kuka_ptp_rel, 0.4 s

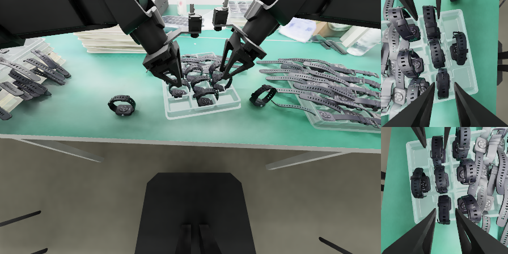R joints -98 39 97 -96 -97 38 63, 521 -81 65, -6 43 -90, 100 8 -3, 38. L joints 97 -39 -94 106 97 -24 -65, 489 58 63, -4 -43 -90, -100 1 4, 38. Torso joints 200. Base. Camera 217 24 263, 49 0 -87, 0 -100 0

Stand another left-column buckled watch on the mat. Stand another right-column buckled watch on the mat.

R: PTP_REL {A1 1.08, A2 -0.40, A3 0.07, A4 -0.30, A5 2.56, A6 -0.87, A7 -1.31}
R: GRIP(39.4)
L: PTP_REL {A1 -1.09, A2 0.64, A3 -0.35, A4 0.00, A5 -2.39, A6 0.61, A7 1.15}
L: GRIP(38.8)
